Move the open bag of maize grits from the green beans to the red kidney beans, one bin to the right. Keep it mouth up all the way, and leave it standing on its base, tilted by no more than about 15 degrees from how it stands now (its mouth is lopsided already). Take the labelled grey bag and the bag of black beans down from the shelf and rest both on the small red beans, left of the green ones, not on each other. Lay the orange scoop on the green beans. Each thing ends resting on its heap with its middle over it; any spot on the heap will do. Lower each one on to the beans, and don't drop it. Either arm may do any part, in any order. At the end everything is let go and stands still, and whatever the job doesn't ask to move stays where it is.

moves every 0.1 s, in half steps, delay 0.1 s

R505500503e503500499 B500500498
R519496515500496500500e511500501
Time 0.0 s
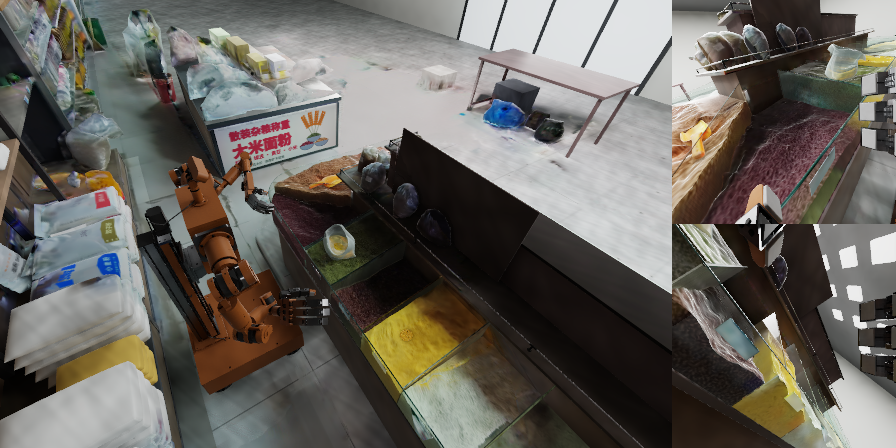C544 R476836455582534546451498587114e397835413 L386835653580538547558471424121e308818645 E500541

R535492527499490502500e519500499
R552490538496486503500e530500496
R566486551495484504500e540500498
R578480562494480506500e548500497
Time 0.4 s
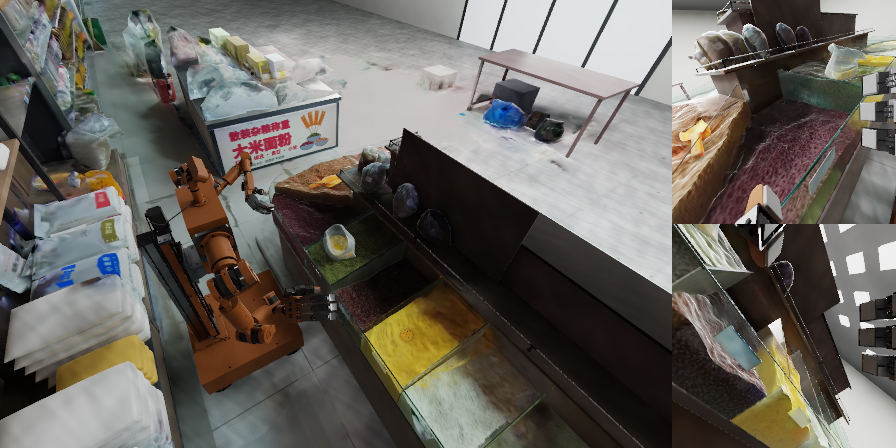C544 R484835461577537552445499583114e402835412 L387835653580538547558471424121e308818645 E500541

R583476572493476505500e555498496
R586472580491474504500e561494498
R590466590490470506500e565492498
R584460595488468505500e567488494
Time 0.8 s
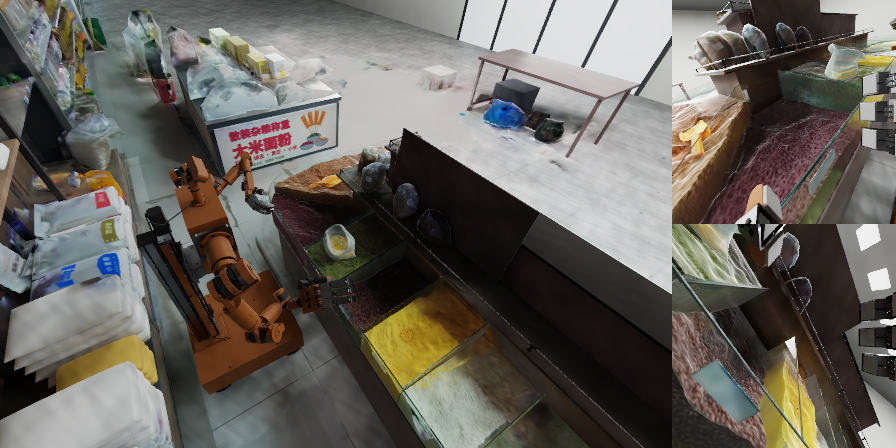C544 R501830477565544562431501572114e413834411 L387835653580538547558471424121e308818645 E500541

R579458600486468504500e572484495
R574456601484466505500e575480494
R562454602481466505500e573476488
R551452600479466504500e572472490
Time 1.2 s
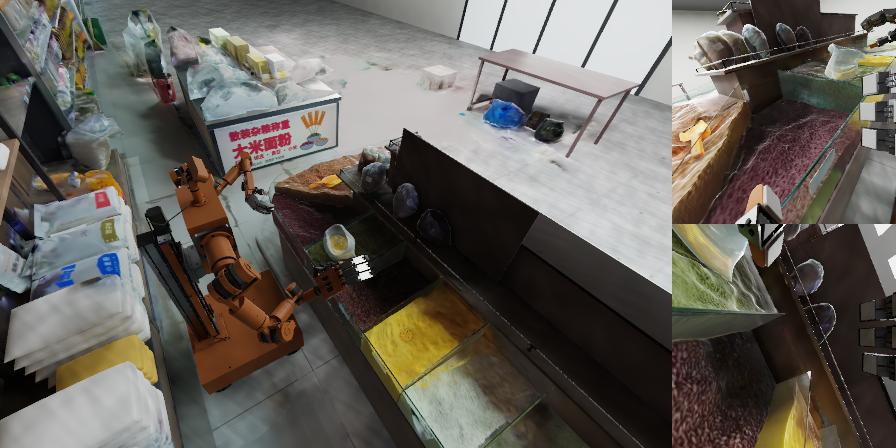C544 R517822498547554570415505552114e428830409 L387835653580538547558471424121e308818645 E500541

R542454597477464503500e572468490
R529458592477464503500e569466488
R517460583476468502500e563464490
R509464574475468500500e560462488
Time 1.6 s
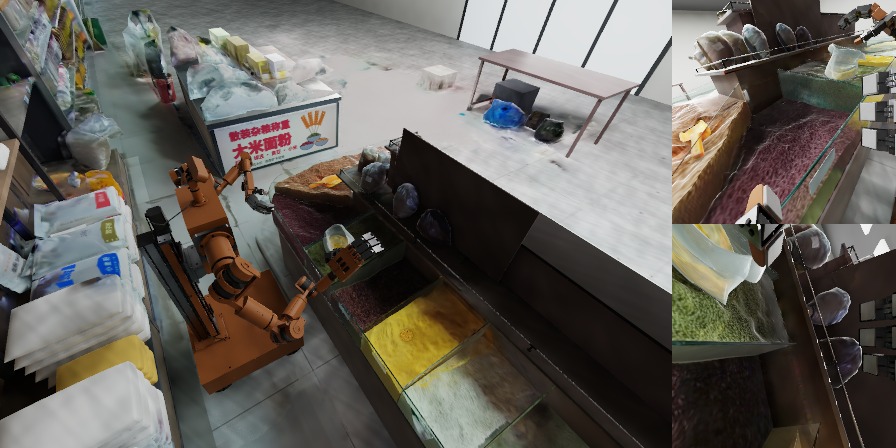C544 R524814518526568569404509527114e442824406 L387835653580538547558471424121e308818645 E500541

R500470564475470500500e555462488
R496474553474472501500e549462486
R489478544476474502500e545462486
R485484535477478501500e539464488
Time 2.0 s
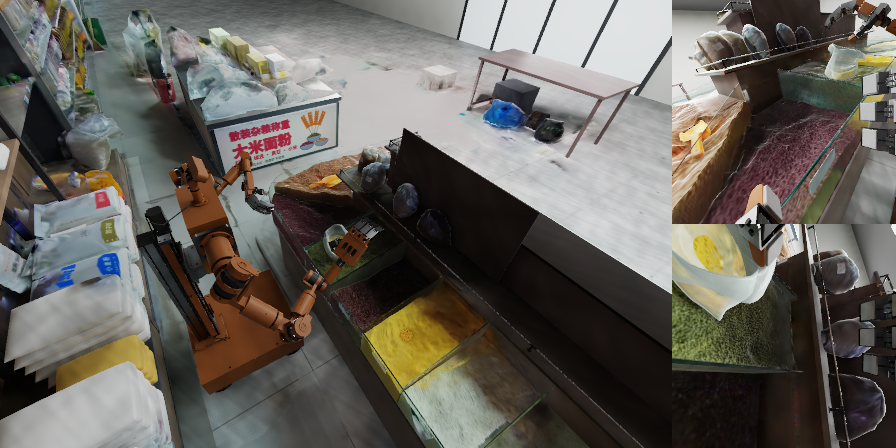C544 R524809531511580558401511504114e453816403 L387835653580538547558471424121e308818645 E500541

R485486526478480499500e534466489
R485490519480482498500e528470491
R486492513484486500500e523476492
R488494509487488499500e517480494
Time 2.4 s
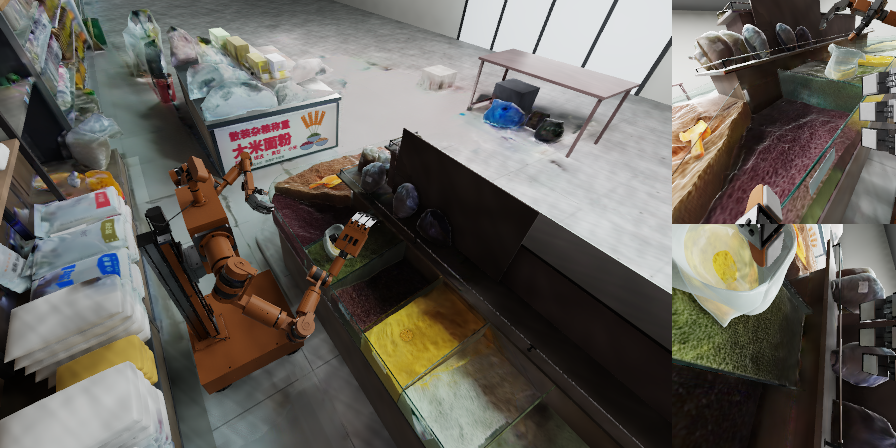C544 R520808535504589545401510488114e460809400 L387835653580538547558471424121e308818645 E500541

R490494506491490500500e514486496
R496494503494496499500e508492498
R499494502e504496500
R500496504
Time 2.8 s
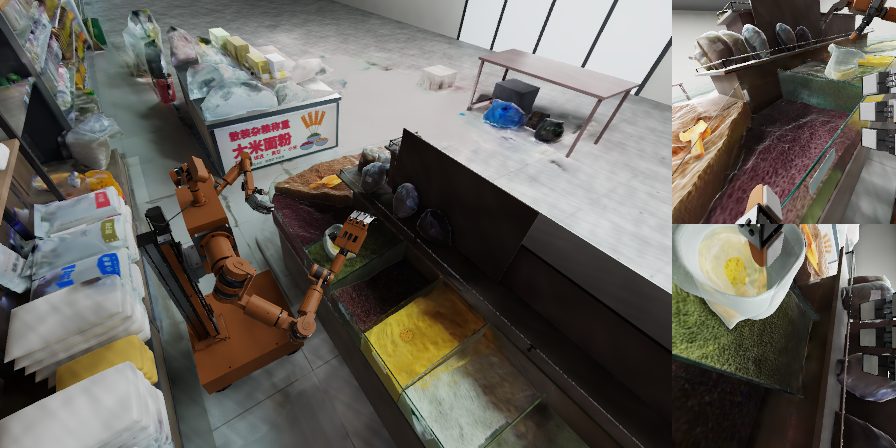C544 R518808536502592539402509482114e462807399 L387835653580538547558471424121e308818645 E500541

R501494503
R501494503
R501494503
R498496503
hold
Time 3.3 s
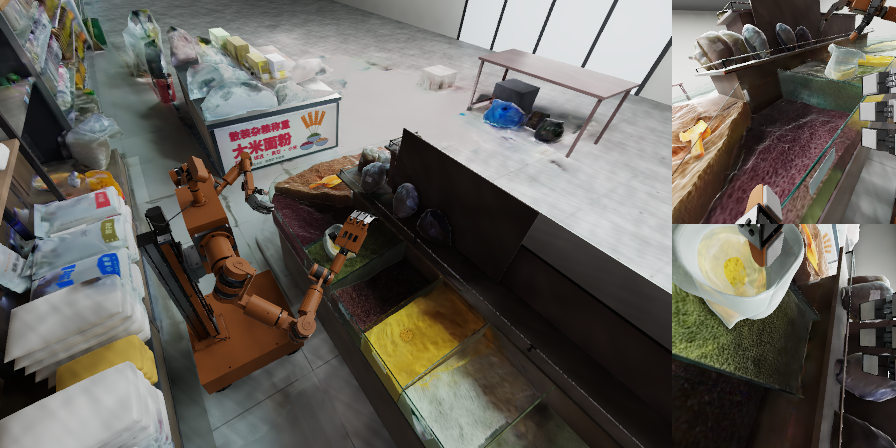C544 R518807536502592539402510482114e462806399 L387835653580538547558471424121e308818645 E500541

R503498504e501500503
R508496509497500501500e502502513
R514494520494500499500e502506524
R517490528491500500500e501510535
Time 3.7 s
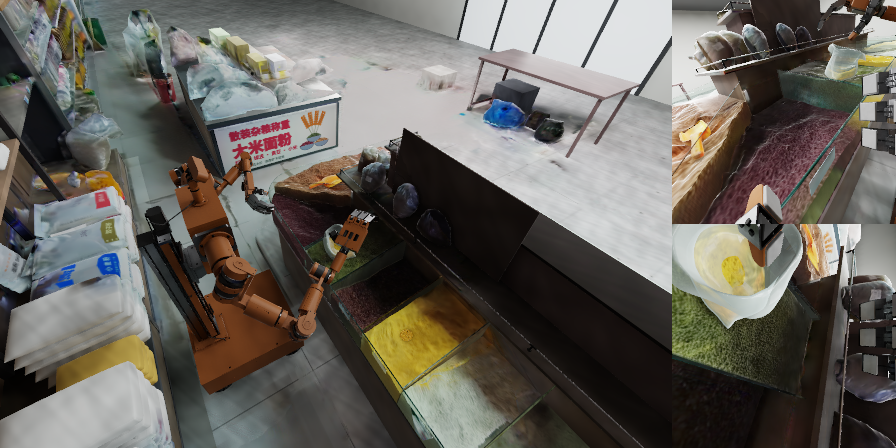C544 R520807538501592538402509482114e462807401 L387835653580538547558471424121e308818645 E500541

R522488531488500500500e500512546
R520490534486498501500e500512553
R519490536486496501500e498510561
R512492536485492506500e497510567
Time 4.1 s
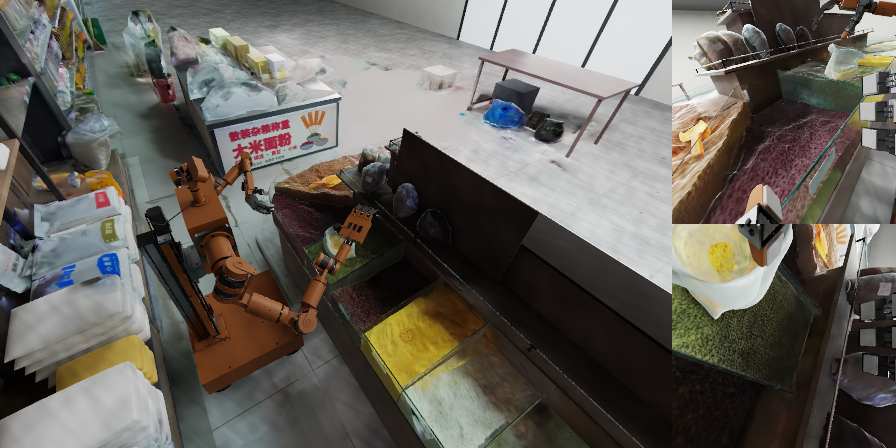C544 R524804544502596529402508481114e463809411 L387835653580538547558471424121e308818645 E500541

R510498531482492504500e493510570
R491498532488488509500e489508572
R487504527486486508500e486506570
R477504524488482509500e487502568
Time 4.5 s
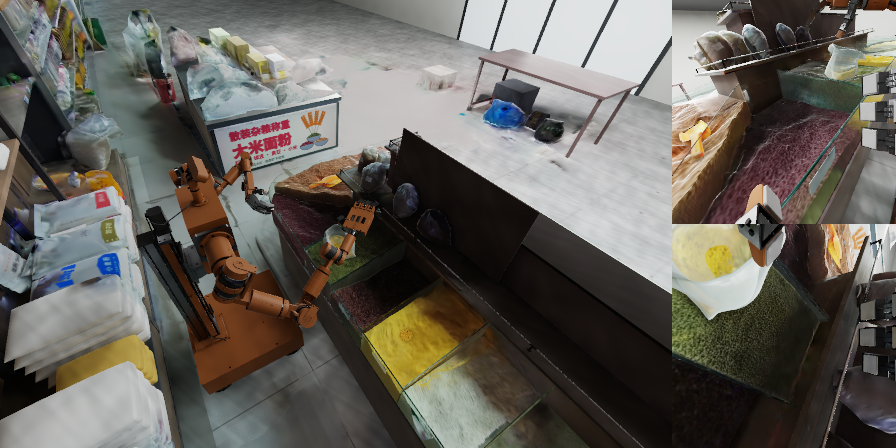C544 R526803551496598518404501473114e461810425 L387835653580538547558471424121e308818645 E500541

R466510524491480508500e484500565
R459508520494478510500e484500557
R455508518495478509500e484498553
R454506516496480507500e483498546
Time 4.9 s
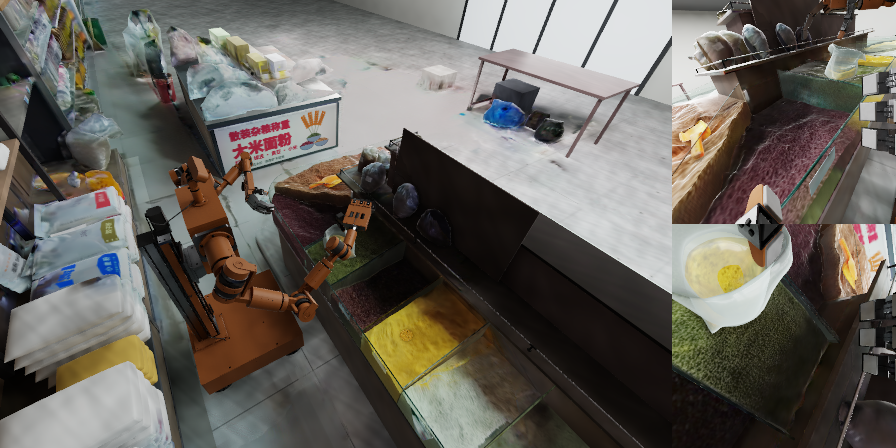C544 R519806555488599509409493460114e458810438 L387835653580538547558471424121e308818645 E500541

R458504513499482506500e487498536
R468506507500486504500e491498525
R479502504501492503500e494500515
R492500502e497500505
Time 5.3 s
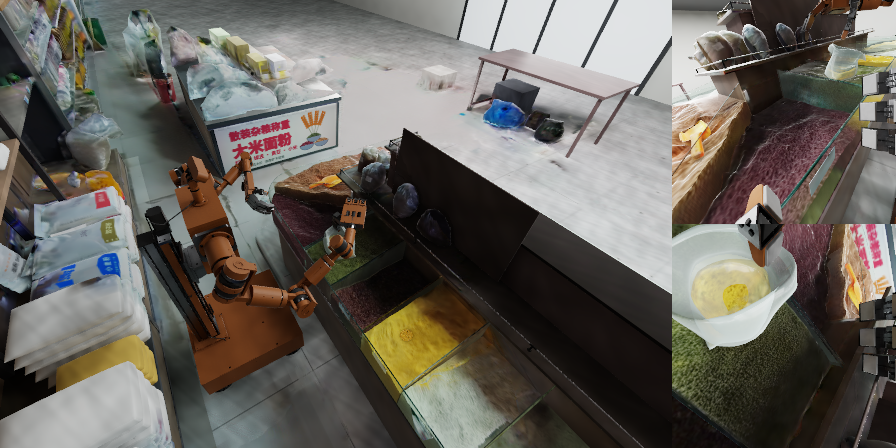C544 R512807557484598506414489450114e456810445 L387835653580538547558471424121e308818645 E500541

hold
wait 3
R497512501501498498468
R495524502500496496468
R492528502500494496500
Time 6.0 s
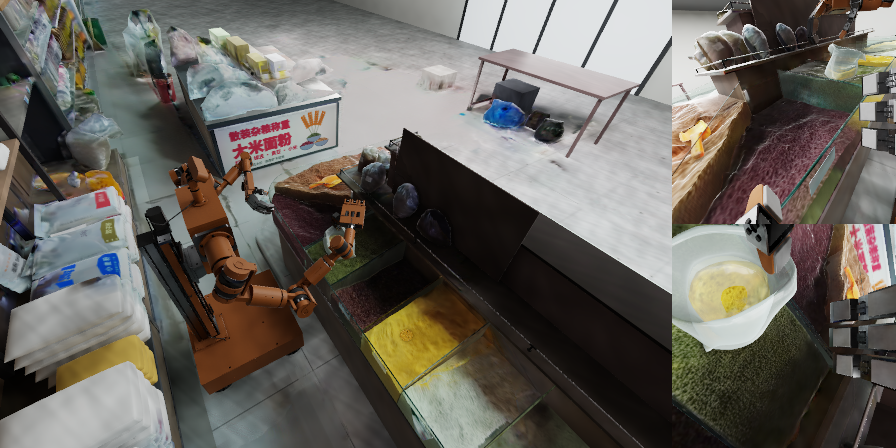C544 R511809557485599507415490448081e455810446 L387835653580538547558471424121e308818645 E500541

R493528501500494496500
R492528502500496496500
R494524503500496496500
R497524501
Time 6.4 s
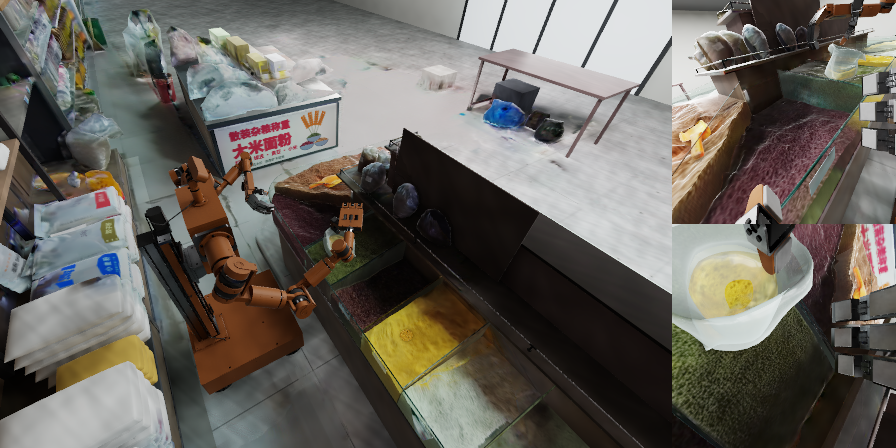C544 R510815558489599506417494445082e454811446 L387835653580538547558471424121e308818645 E500541

R498526499
R498528499
R499528502
R499528502
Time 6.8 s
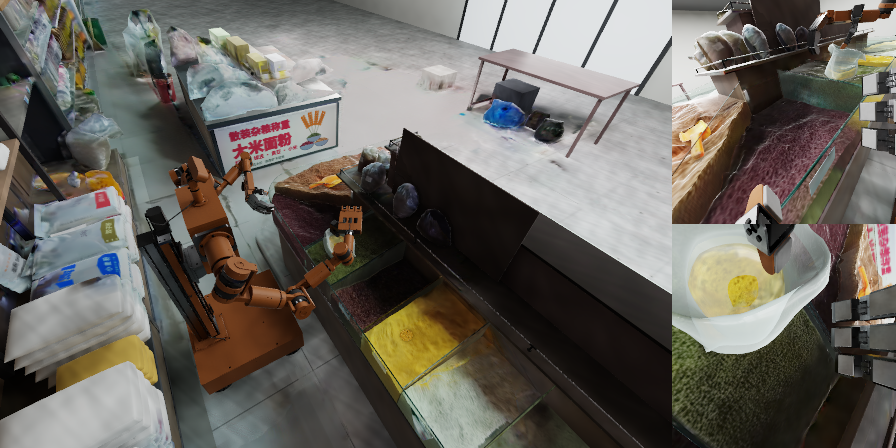C544 R510820558489599506417494445082e453812446 L387835653580538547558471424121e308818645 E500541

R498526499
R498524499
R512512502502500501470
R522504506502500501470
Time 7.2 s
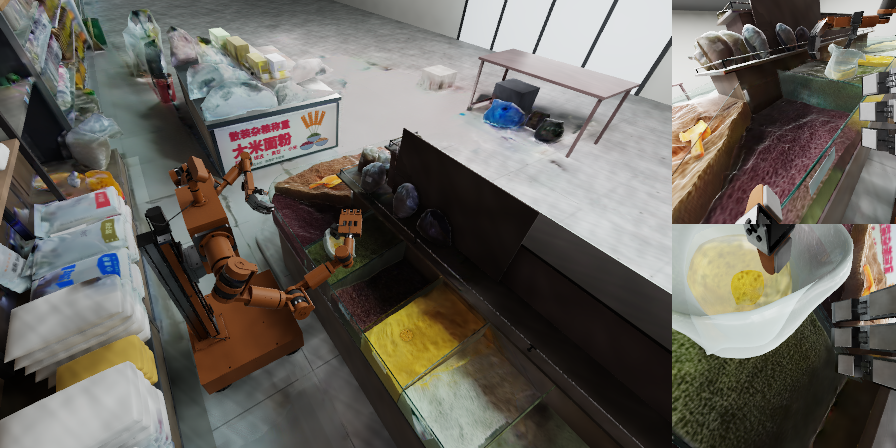C544 R510826558489599506417494444066e452813446 L387835653580538547558471424121e308818645 E500541

R512502502
R503496502500500500460
R500500500500500500460
R500500500500500500491
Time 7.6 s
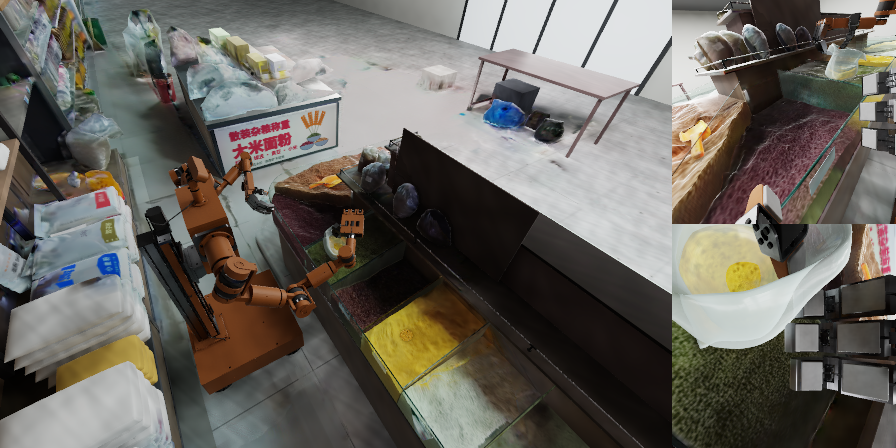C544 R512826558489599506417494444012e454811447 L387835653580538547558471424121e308818645 E500541

R500500500500500500489
hold
hold
hold
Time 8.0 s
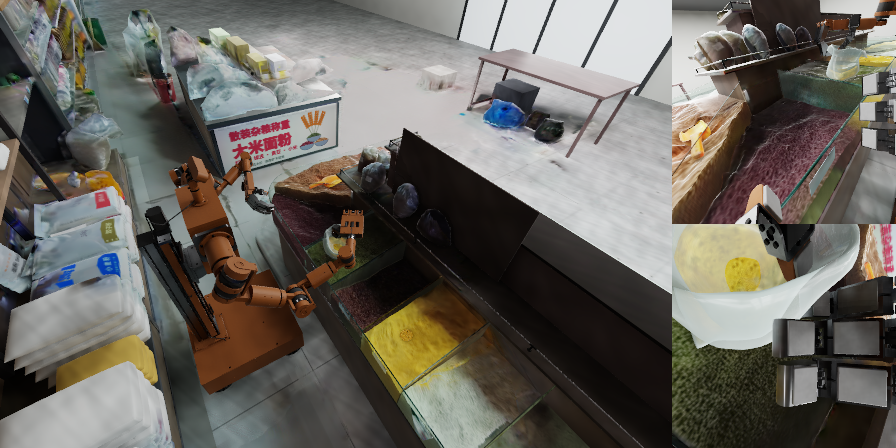C544 R512827558489599506417494444000e453811447 L387835653580538547558471424121e308818645 E500541

R500488500
R500476500
R502472501
R502472501
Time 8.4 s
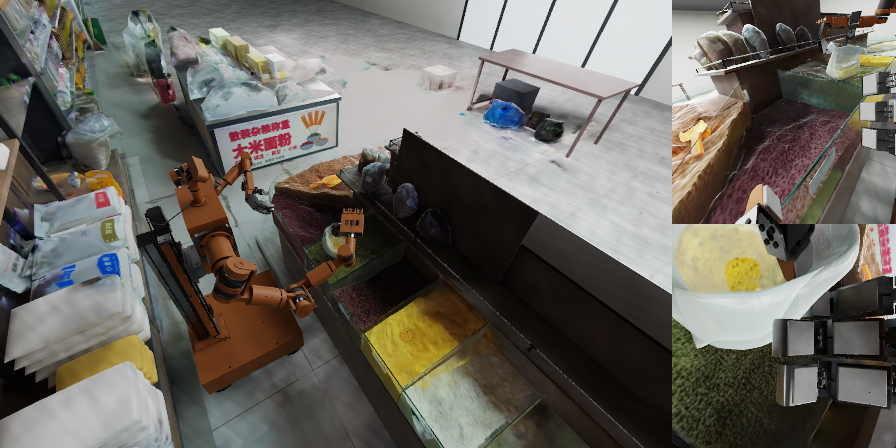C544 R512824558489599506417494444000e454811447 L387835653580538547558471424121e308818645 E500541

R501472498
R501474498
R502474501
R502472501
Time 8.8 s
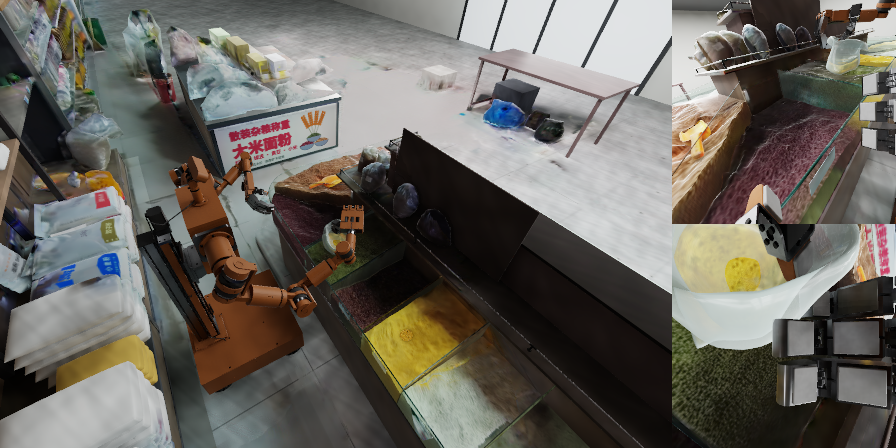C544 R512818558489599506417494444000e455810447 L387835653580538547558471424121e308818645 E500541

R503472499
R503472499
R501484498
R500498500e495500509
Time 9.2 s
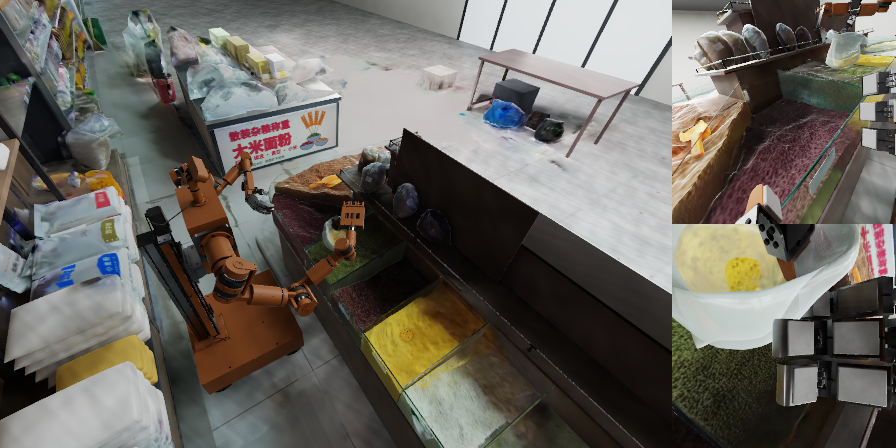C544 R512812558489599506417494444000e456809447 L387835653580538547558471424121e308818645 E500541

Re494500510
hold
hold
hold
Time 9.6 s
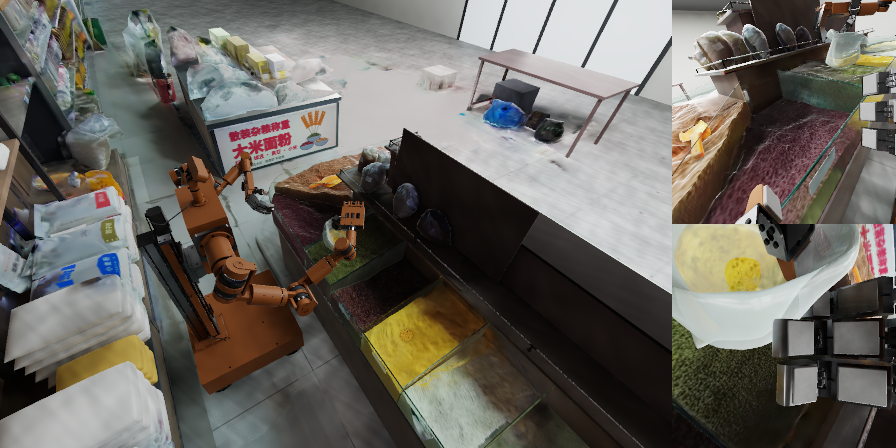C544 R512812558489599506417494444000e456809447 L387835653580538547558471424121e308818645 E500541

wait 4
R542494473505512498500e502504485
R649480398516542493500e503518446
R754466290524576486500e503528405
R667478348514552492500e499520433
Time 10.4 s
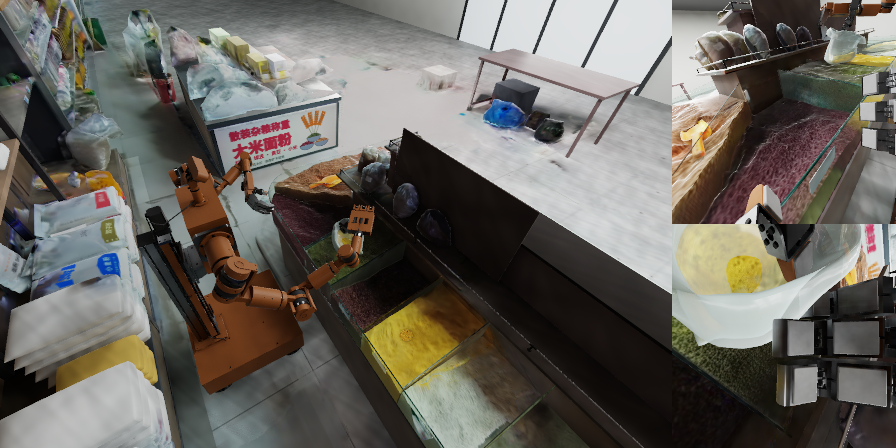C544 R533808544495599516407502463000e456811441 L386835653580538547559471424121e308818645 E500541

R657480304510556490500e495518428
R687464222511574483500e491518406
R618478314506550490500e495510440 B500500506
R551488402503524495500e497504469
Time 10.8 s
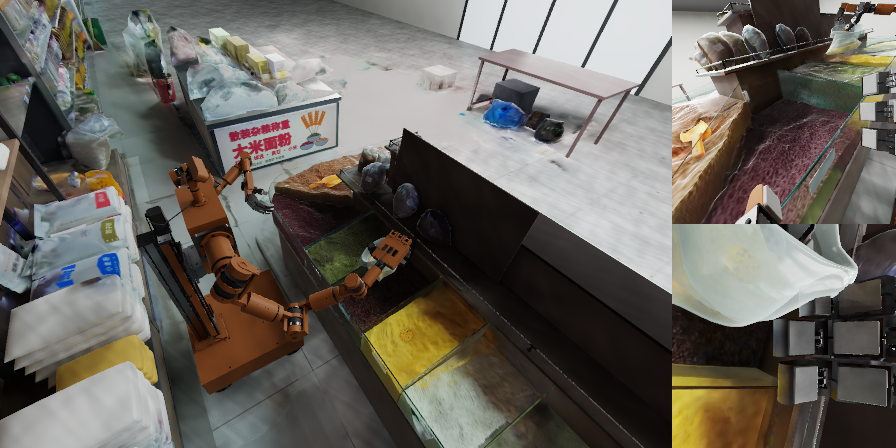C544 R571802496515597521401513511000e455814425 L387835653580538547558471424121e308818645 E500541

R524492449502510497500e498502483
R508496482
hold
hold
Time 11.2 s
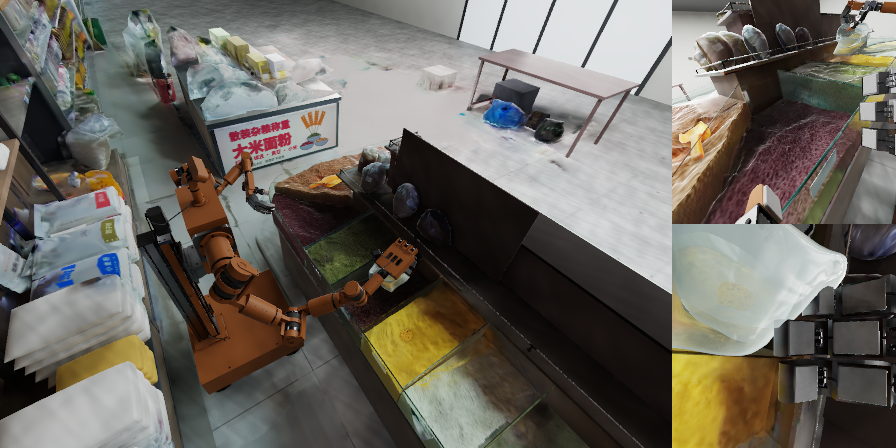C544 R575801486518596521403515517000e454815420 L388835653580538547558471424121e309818645 E500541

hold
R488562493498500508500e479516504
R445698479497498521500e433548513
R398790466499496531500e394566517
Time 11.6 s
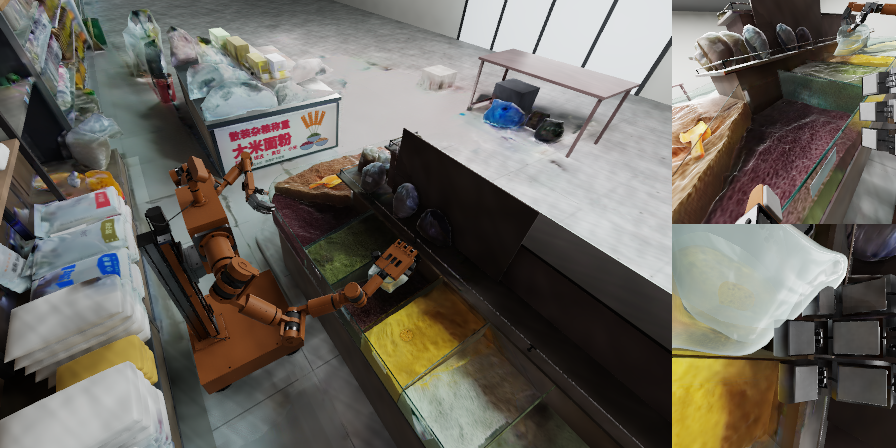C544 R573810486515597521402512517000e451817421 L387835653580538547558471424121e309818645 E500541

R397738472503496527500e410550513
R448602487502498513500e458520506
R489512499
hold
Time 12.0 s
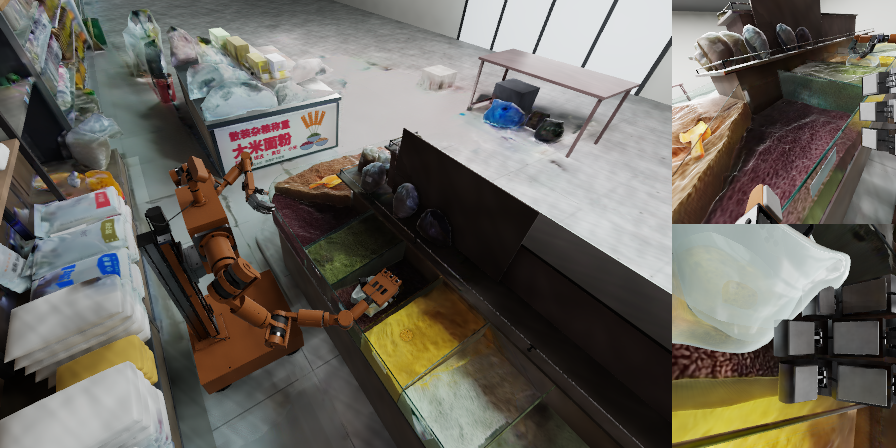C544 R557850481500598520401497515000e437825424 L388835653580538547558471424121e309818645 E500541

hold
hold
R500512500505500503500
R501524498510500508500
R502528497511500509500
